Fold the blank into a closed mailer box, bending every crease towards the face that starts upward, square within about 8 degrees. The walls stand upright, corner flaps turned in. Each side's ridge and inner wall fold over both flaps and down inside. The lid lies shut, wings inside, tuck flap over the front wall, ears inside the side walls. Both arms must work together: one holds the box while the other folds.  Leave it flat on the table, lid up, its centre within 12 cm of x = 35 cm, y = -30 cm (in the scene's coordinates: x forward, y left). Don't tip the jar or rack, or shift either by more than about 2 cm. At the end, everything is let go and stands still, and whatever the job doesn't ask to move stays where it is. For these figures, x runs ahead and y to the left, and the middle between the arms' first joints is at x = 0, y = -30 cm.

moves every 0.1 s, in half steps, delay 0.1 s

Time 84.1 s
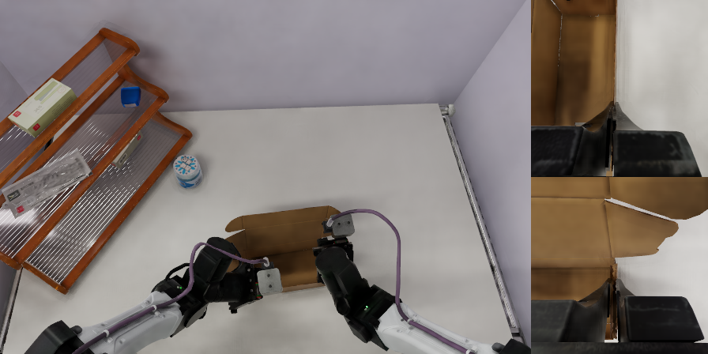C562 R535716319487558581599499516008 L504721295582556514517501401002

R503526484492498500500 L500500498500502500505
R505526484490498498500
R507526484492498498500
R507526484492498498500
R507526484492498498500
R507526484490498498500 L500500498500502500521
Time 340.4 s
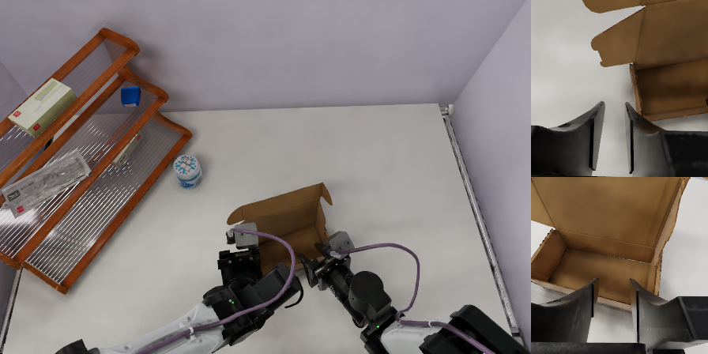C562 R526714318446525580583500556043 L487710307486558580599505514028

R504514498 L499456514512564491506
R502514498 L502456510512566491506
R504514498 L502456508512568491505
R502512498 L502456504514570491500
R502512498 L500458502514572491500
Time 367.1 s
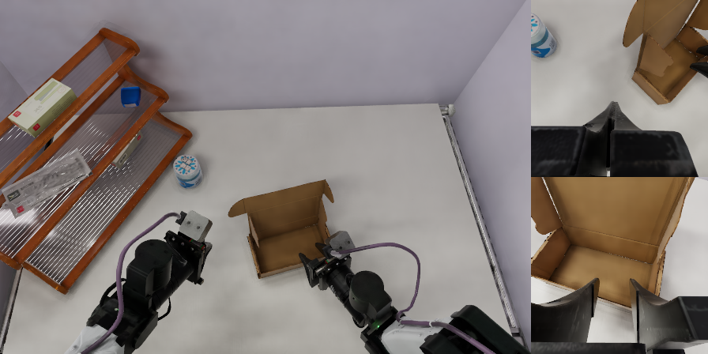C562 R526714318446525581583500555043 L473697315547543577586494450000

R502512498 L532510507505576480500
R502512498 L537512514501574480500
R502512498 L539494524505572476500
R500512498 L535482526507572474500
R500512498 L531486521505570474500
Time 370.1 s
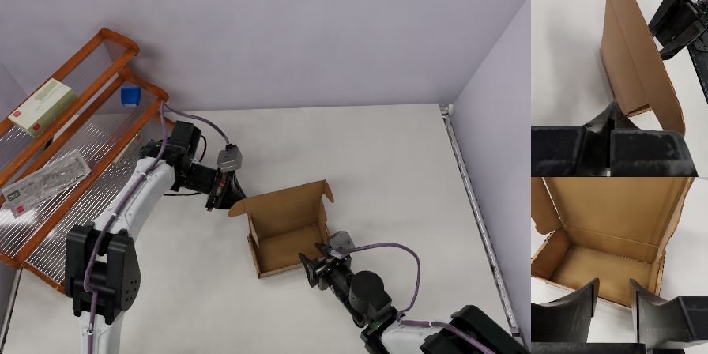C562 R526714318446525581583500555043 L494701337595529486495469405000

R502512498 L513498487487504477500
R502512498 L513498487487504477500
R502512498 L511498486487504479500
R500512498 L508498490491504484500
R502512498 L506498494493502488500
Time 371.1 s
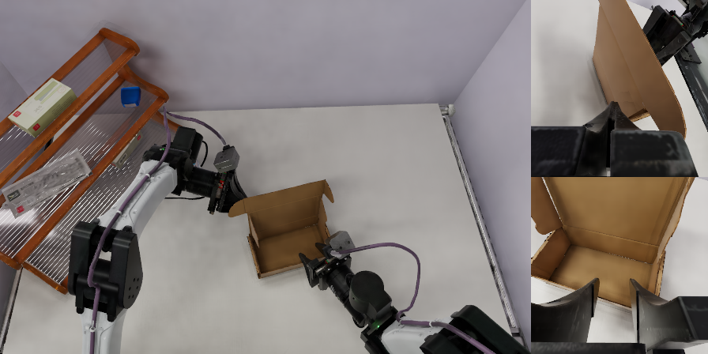C562 R526714318446525581583500555043 L496701336597518483490464407000

R500512498
R502512498 L508490496
R502512498 L516482491
R502512498 L523472487502502500500
R502512498 L527462479
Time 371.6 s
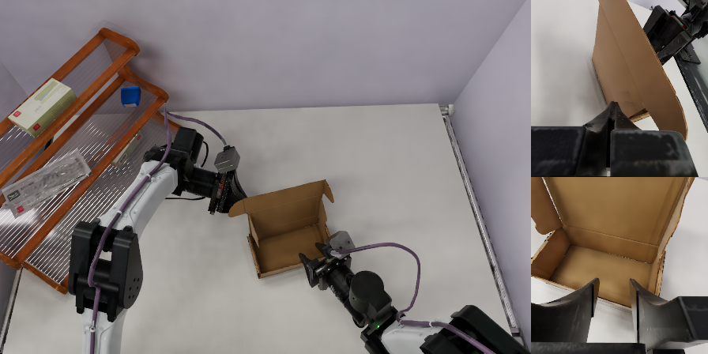C562 R526714318446525581583500555043 L497702335597518482490463408000

R502512498 L525452477506502500500
R502512498 L517452475508502500500
R502512498 L511454474510500498500
R502512498 L509460474510498500500
R500512498 L509468472508500504500
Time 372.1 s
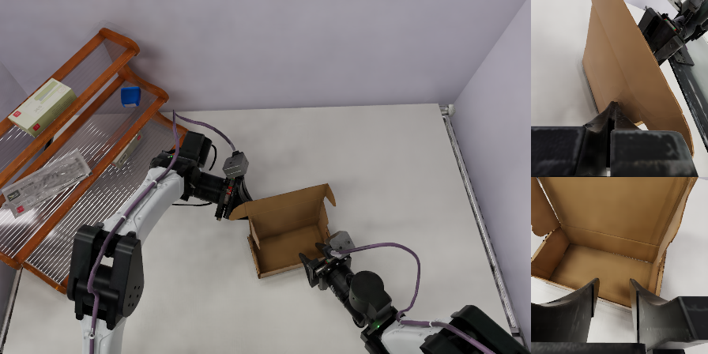C562 R526714318446525581583500555043 L501701330596517480488461409000

R500512498 L513468477508500508500
R502512498 L513472479509502512500
R502512498 L509478474507502516500
R502512498 L507484474509500520500
R502512498 L505490472509498522500
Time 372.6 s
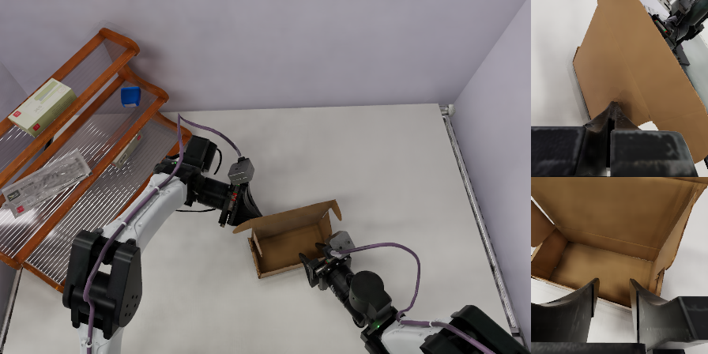C562 R526714318446525581583500555043 L503699326596519478487460409000

R502512498 L503492474511498523500
R502512498 L501496474511498523500
R502512498 L499492486511498519500
R502512498 L499496486511496517500
R502512498 L497498488511494517500
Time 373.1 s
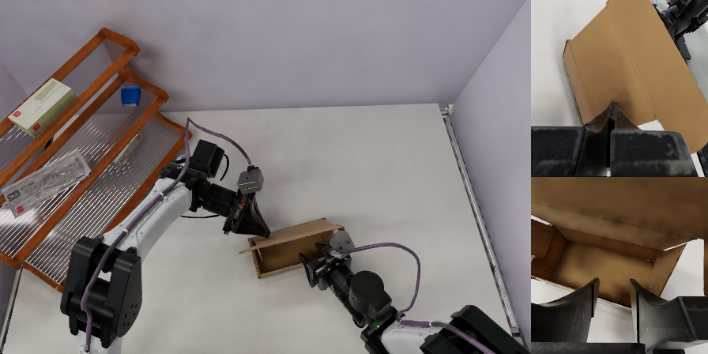C562 R526714318446525581583500555043 L505700321594526476488460409000

R502512498 L497496486513494515500
R502512498 L500494490515494515500
R500512498 L502494494517494515500
R500512498 L502494494517494515500
R502512498 L500492498515494513500
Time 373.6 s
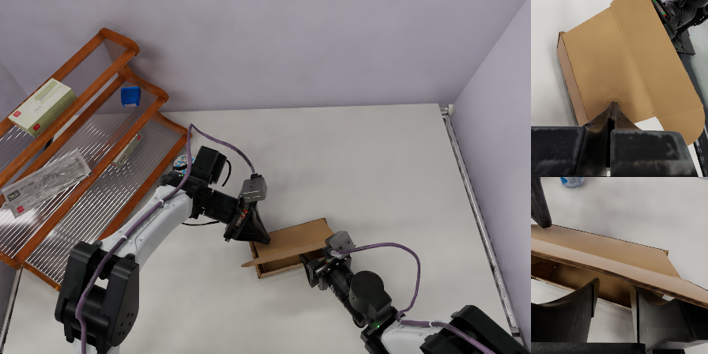C562 R526714318446525581583500555043 L505702318592531477490461408000

R502512498 L498490502514494511500
R502512498 L496488506512494509500
R502512498 L496486506512496507500
R502512498 L496486506512496507500
R502512498 L498486506510496506500
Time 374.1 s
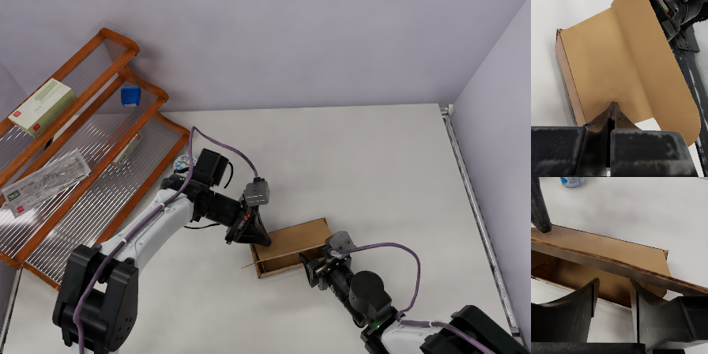C562 R526714318446525581583500555043 L505703317591534478492463407000

R500512498 L498490504508496504500
R502512498
R502512498 L500504500
R502512498 L500506500
R502512498 L500504500
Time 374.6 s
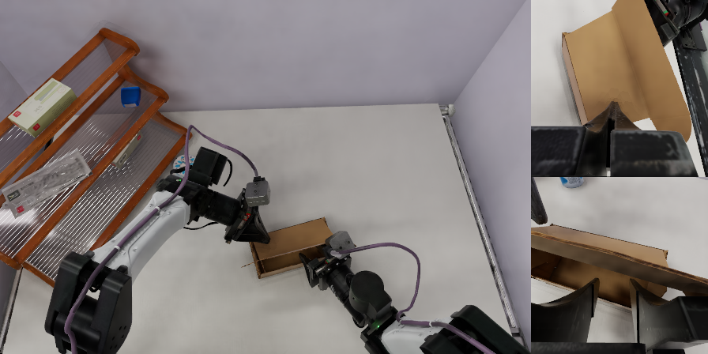C562 R526714318446525581583500555043 L505701318591538482495468406000

R502512498
R502512498
R502512498
R502512498
R502512498
R502512498
R502512498
R502512498
R502512498
R502512498
R502512498
R502512498
R500512498
R502512498
R502512498
R502512498
R502512498 L504512508502500502500
R502512498 L505522518508498506500
R502512498 L509530526512498509500
R502512498 L510532535518496511500
R502512498 L508526534520496511500
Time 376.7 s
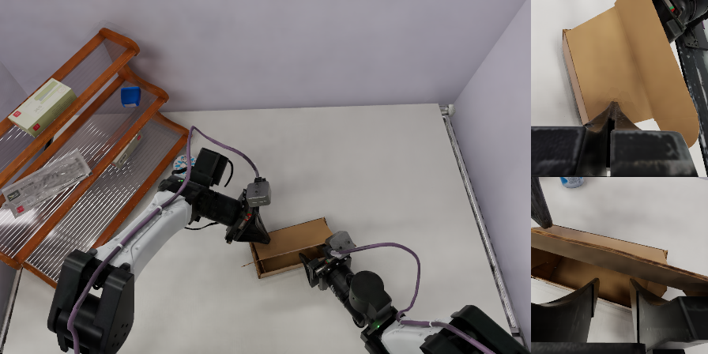C562 R526714318446525581583500555043 L505703319590539482495467406000

R502512498 L509520528518496509500
R502512498 L507518520514496507500
R502512498 L505518518512498505500
R502512498 L501522516508498504500
R500512498 L499524518506498504500
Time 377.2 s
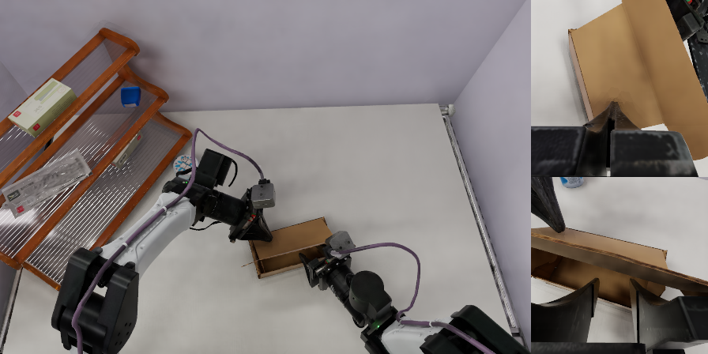C562 R526714318446525581583500555043 L506705321590541484496472404000

R500512498 L497526518506498504500
R502512498 L497524520506498504500
R502512498 L497520520508498504500
R502512498 L499516520508498504500
R502512498 L499512518508498504500
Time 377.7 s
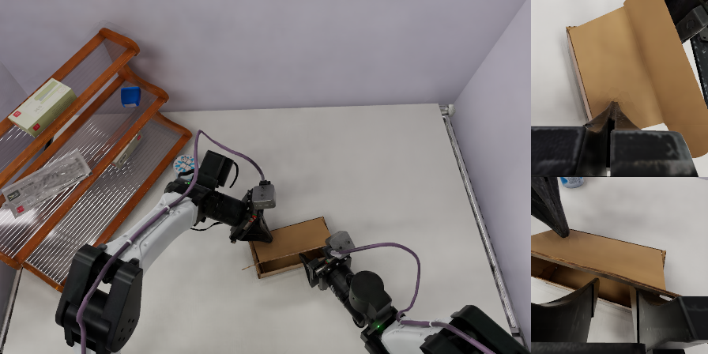C562 R526714318446525581583500555043 L506708321589542484496471404000

R502512498 L499510516508498504500
R502512498 L499510516508498504500
R500512498 L499510516508498504500
R502512498 L499510516508498504500
R502512498 L499510516508498504500
R502512498 L499508514506498504500
R502512498 L497506512506498502500
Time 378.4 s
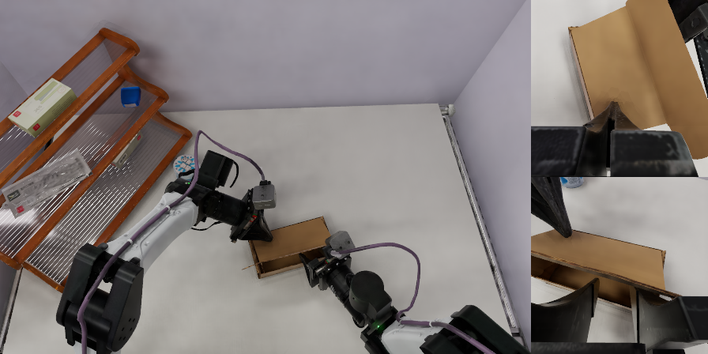C562 R526714318446525581583500555043 L506709322589542485496473404000

R502512498 L498504508
R502512498 L498502504
R502512498
R502512498
R502512498
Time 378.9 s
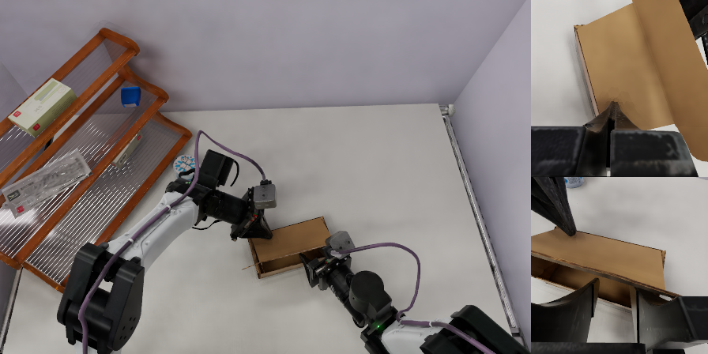C562 R526714318446525581583501555043 L506710324589544487498476403000

R502512498
R502512498
R502512498
R502512498
R500512498
R502512498
R502512498
R502512498
R502512498
R502512498
R502512498
R502512498
R502512498
R502512496
R502512494
R502512492
R504512490
R505512488
R505512488
R504512490
R504512492
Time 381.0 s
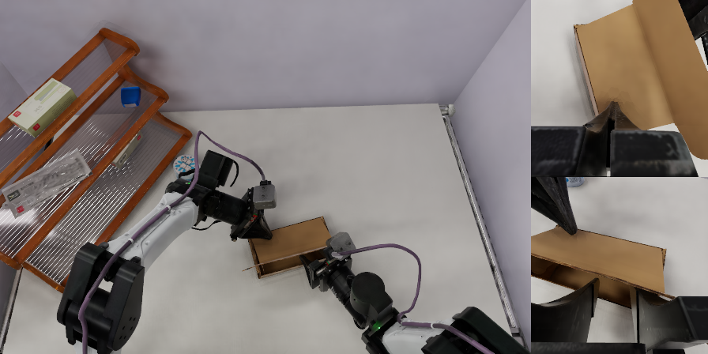C562 R526714317446525580583501556043 L506710323589544487498475403000

R502512494
R502512494
R502512494
R502512494
R502512494
R502512494
R502510494
R502510494
R502512494
R502512496
R502510496
R502510496
R502512496
R502510496
R502510496
R502508496498502498500
R502504498
R502502498500500500500
R500500500
R502496496500502500500
R502492494500506500500
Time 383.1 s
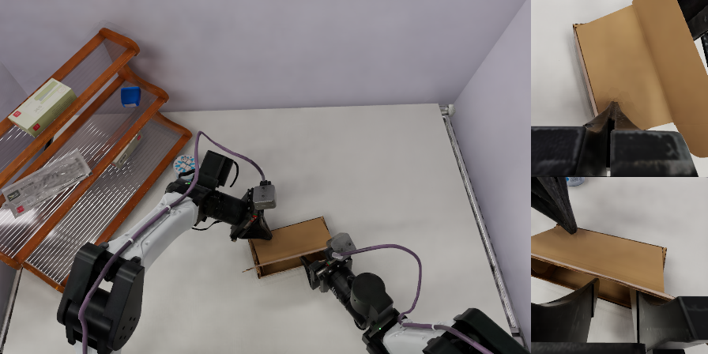C562 R526714317446526580583501556043 L506710323589544486498475403000

R504488490500508498500
R504484490502512498500 L502498502
R502480490502512500500 L504496504506500500500
R502474492504514502500 L506492504510500500500
R505466488506506504486 L508488492510500500500
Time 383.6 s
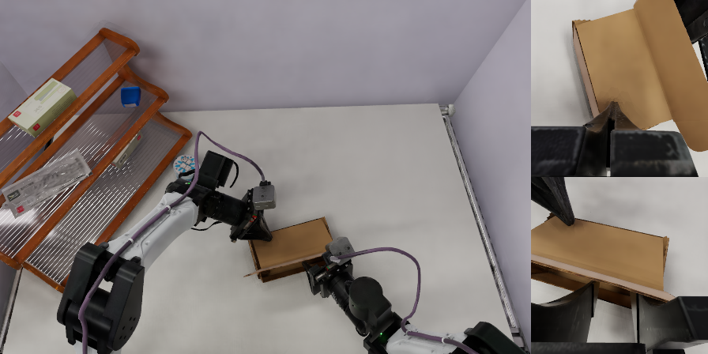C562 R527715314449530581584499554043 L506710322589543485497474404000

R509462480506496504486 L511484482510498502500
R511458472504488506476 L511480470510498502500
R507454470506484506485 L516478467510498502500
R517452475504470504483 L513486481510498502500
R525454479502458502492 L508494498510496502500
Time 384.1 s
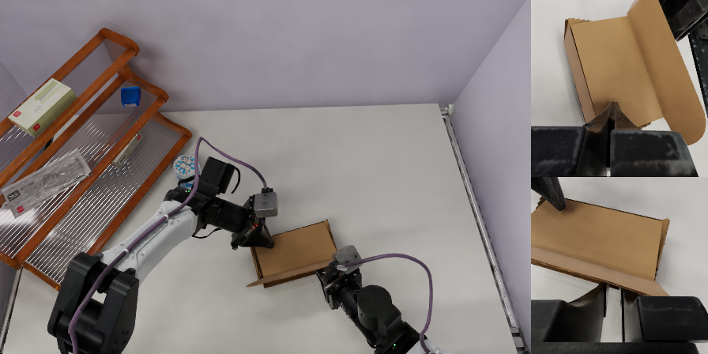C562 R532715307449537578583499555015 L507707317589542485496474403000

R537456482500450500486 L504500510510494502500
R531460473498440498491 L500506510508494504500
R527468477498434494500 L500510506512494505500
R526462495500432494500 L502514502518492503500
R506450510512444499500 L502512502518494503500
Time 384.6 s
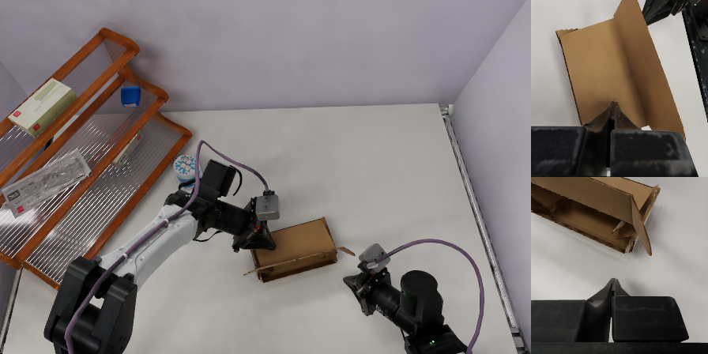C562 R546716302440548564574504567000 L508706316589543486496475403000

R507450518516448499500 L506508502520494501500
R507454518520452499500 L510502510520494501500
R521452531520458497500 L506506506518494501500
R516450539524468499500 L506504508516494501500
R498452534528472501500 L506512506522492501500
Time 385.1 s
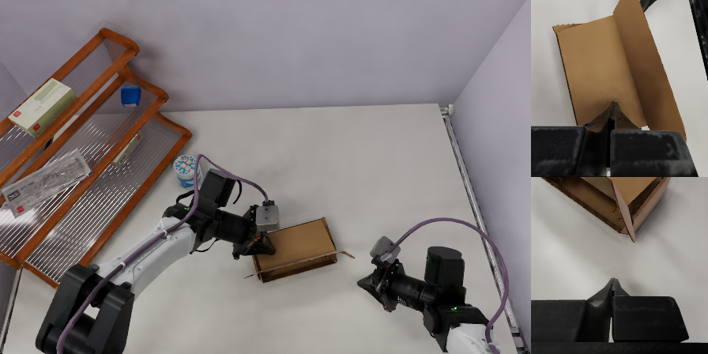C562 R554717301430557543557510581000 L508709314589544491499482402000

R489452532528478503500 L506518504528490501500
R488450538528486505500 L506516504526492501500
R490448546530490505500 L508508508526492499500
R492446552530492505500 L507502514526492499500
R492446554530492505500 L506504510524490499500
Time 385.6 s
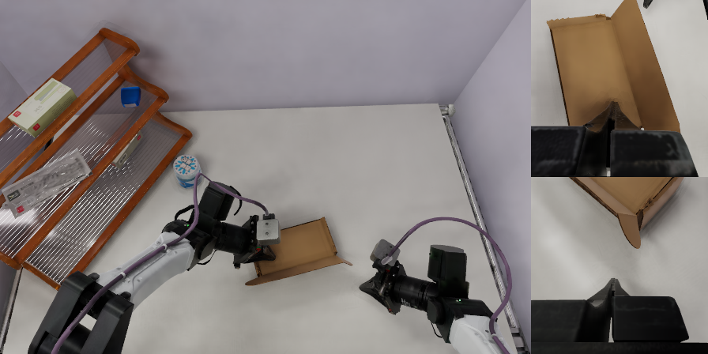C562 R554717298427558536551511585000 L508713312589545496501491400000

R494452550528494505500 L506506506524490501500
R496466536522496503500 L506508508520492501500
R499484522516498503500 L506512510514494501500
R499492514510500500500 L503512512510494500500
R502494510506500500500 L501510512506494502500
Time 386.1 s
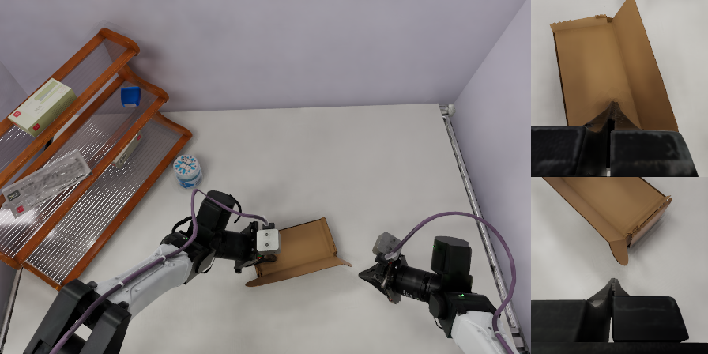C562 R553712304424551540547502588000 L508714312590544502503500400000

R500500504 L502512510506494502500
L502510508504496502500
L502510508504496502500
R502504498 L500510508504496502500
R502504498 L500510506
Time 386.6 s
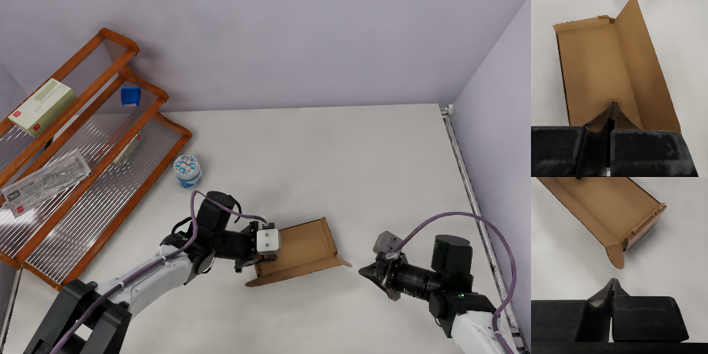C562 R553711305424550541547500588000 L509714312590544504503501400000

R502504498 L500510504
L500510502
L498510502
L498508500
L498508500
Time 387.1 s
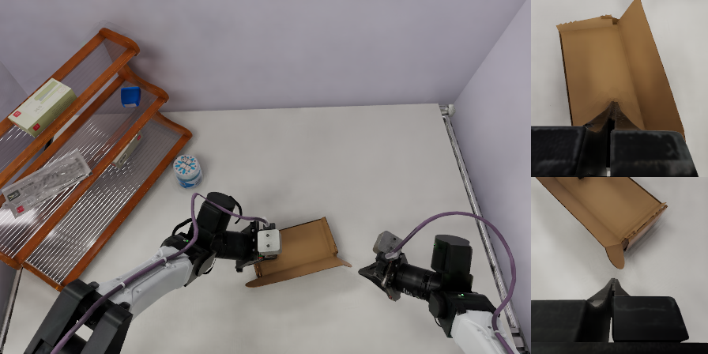C562 R553711305424550541547500588000 L509714313589544506505503400000

L498508500
L498508498
L498508498
L498508498
L498506498
L498506498
L498506498
L498506498
L498506498
L498506498
L500504498
L500504498
L500504498
L498504498
L498498498
L498492500
L498484500498498500500
L500478500
L500472500498498498500
L500466500
L484464497498496490500
L470460495501494482500
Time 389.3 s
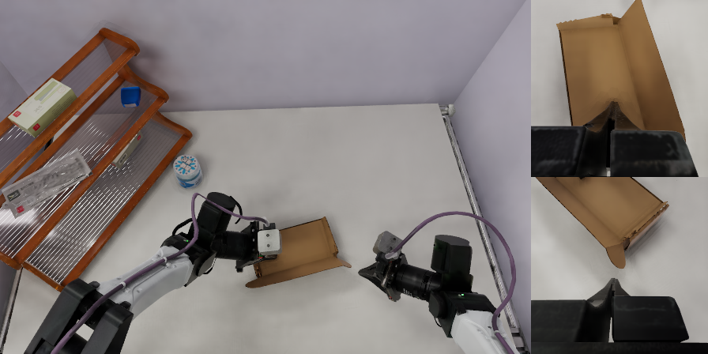C562 R553711305424550540547501588000 L509714313589544506505503400000

L458458490501492476500
L456458492503492476500
L466456496505494476500
L482456499507498482500
L486456499507500482500
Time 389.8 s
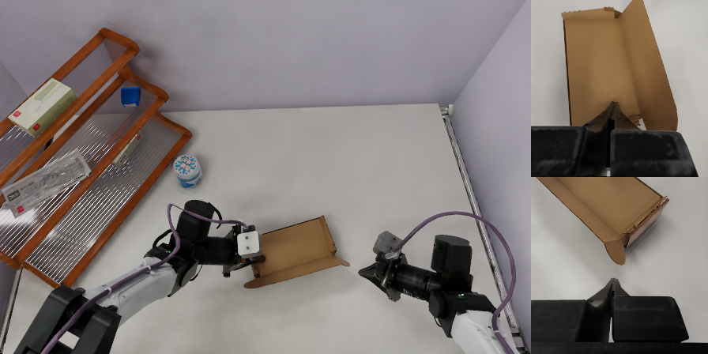C562 R553711305424550540547501588000 L502714312592537510511501401000

L486456499505500484500
L482454497507498482500
L480454497507498482500
L480454497509498482500
L488454499507500484500
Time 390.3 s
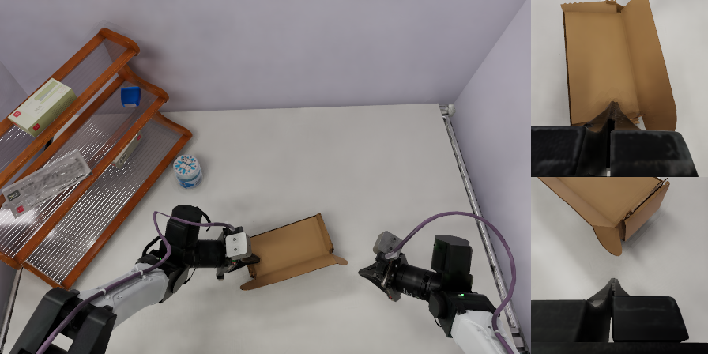C562 R553711305424551540547501588000 L499713311594531512513500401000

L494456502509502488500
L498456502508502490500
L500456502510504490500
L500456502510504490500
L500456502510504492500
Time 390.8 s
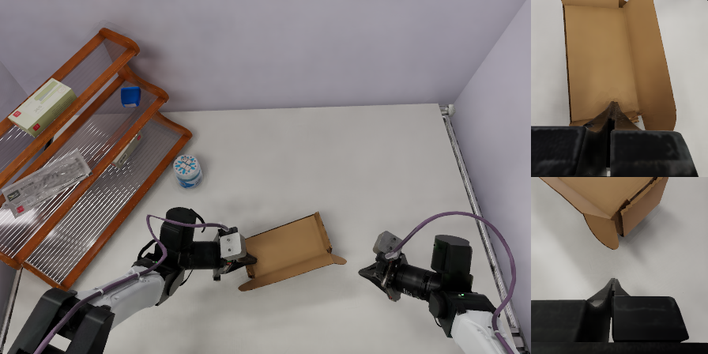C562 R553711305424551540547501588000 L498713311595529513514499401000

L502458504508504492500
L504464502508504494500
L504480500504504496500
L504490500
L502496502
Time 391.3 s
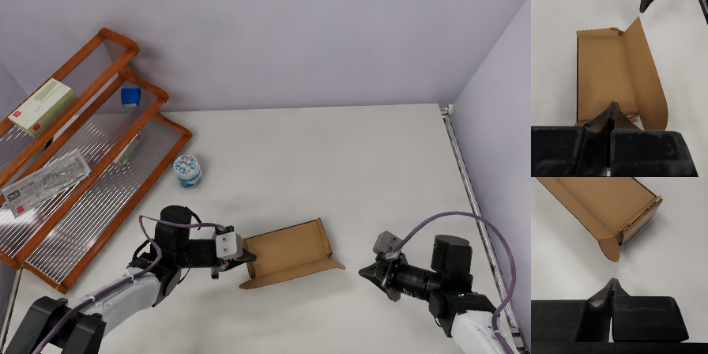C562 R553711305424551540547501588000 L497708311596526513513502401000

L502496504
L502496504
L502496506
L502496506
L502496506
L502498504
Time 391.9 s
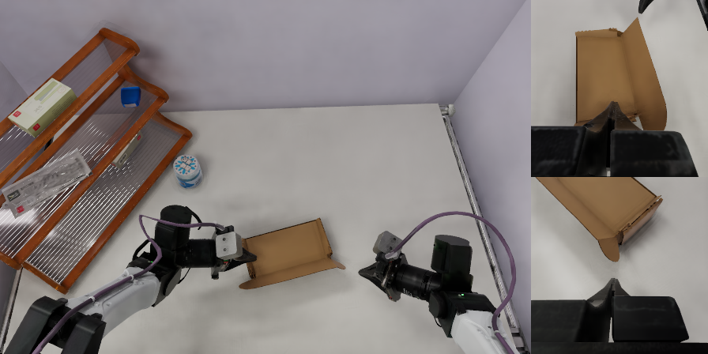C562 R553711305424551540547501588000 L498708311596525512512502401000

hold
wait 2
R488490493512496497514 L491502512500492496515
R477482485526490493506 L483502521500486492515
R469474479537486490506 L474502533503478488529
R461474470543482490500 L466512533501476486516
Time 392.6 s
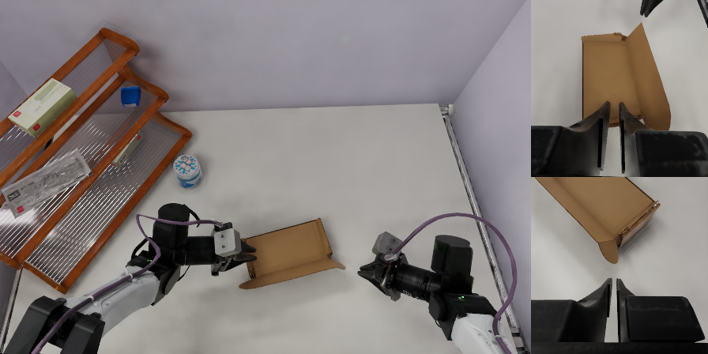C562 R552709305424549542546494589006 L497706313596523516515503401017

R461484468541482488505 L475528519498480490511
R463490470539484488500 L485540511496486494500
R465490472541484488505 L494542504496490498500
R467488474541486488500 L494540502496492500500
R469498485537478490500 L494538498494494502500
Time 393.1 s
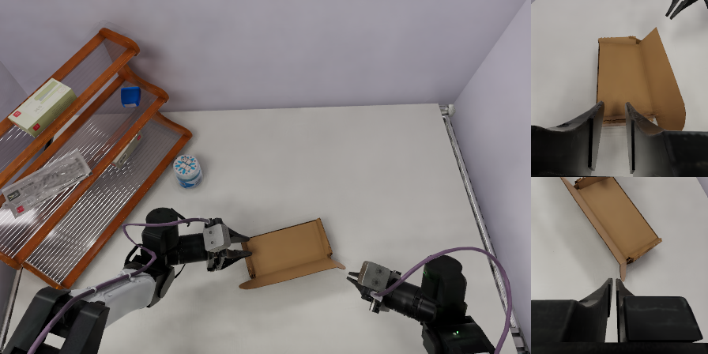C562 R545703300422543545535470589008 L494706317596516522522504403030

R466510492531472489500 L492540498494494502500
R468520501527466489500 L492540496492494504500
R460524496525458489500 L492538496492494504500
R454514492528454493506 L492534494492494504500
R450500492534450496506 L492534494492494504500
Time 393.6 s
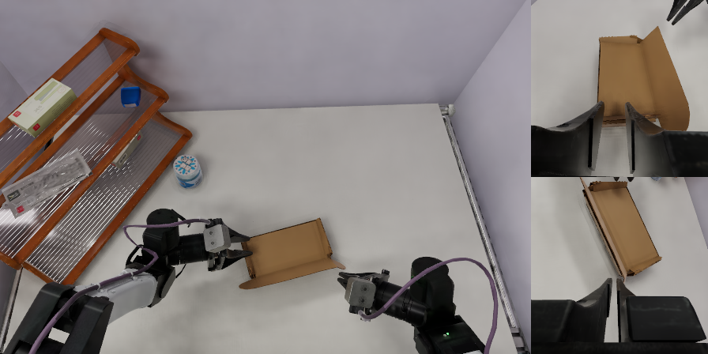C562 R539705299418543538516454587010 L495707317596516523522505403030

R450484496536450498506 L492534494492494504500
R454480498534454500500 L492534494492494504500
R458478500530460501500 L492530496494494504500
R468482493522470503500 L494520498496494502500
R470486491518472503500 L496506502
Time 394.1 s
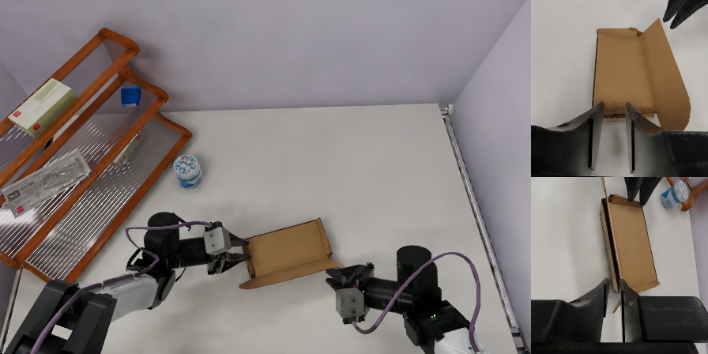C562 R534706299413542524494441581017 L494711316596518524524502403030

R470488489518472503500 L498500504
R468492491516470501500
R469496487514470501500
R475496485508476502500
R481494481504482502500
